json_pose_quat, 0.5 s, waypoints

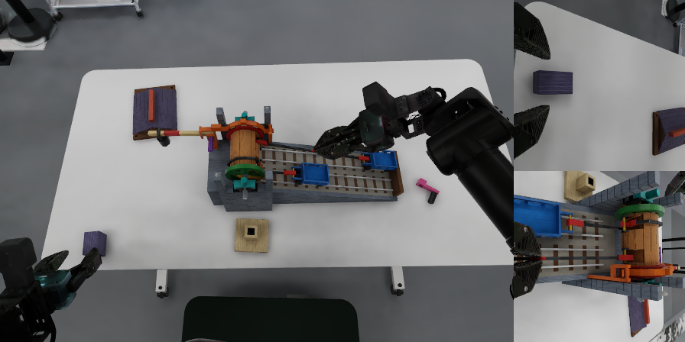R 513 -117 117, -2 77 -64, 100 2 0, 3. L 277 414 86, 64 8 -77, 12 -99 0, 57. Camera 146 -4 860, 39 4 -92, 2 -100 -4
{"right": {"position": [0.513, -0.117, 0.117], "rotation": [0.305, -0.634, -0.646, -0.297], "gripper": 0.003}, "left": {"position": [0.277, 0.414, 0.086], "rotation": [0.021, -0.938, -0.054, -0.342], "gripper": 0.057}}

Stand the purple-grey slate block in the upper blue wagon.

{"right": {"position": [0.513, -0.135, 0.131], "rotation": [0.307, -0.634, -0.645, -0.296], "gripper": 0.016}, "left": {"position": [0.295, 0.416, 0.055], "rotation": [0.016, -0.938, -0.049, -0.342], "gripper": 0.058}}
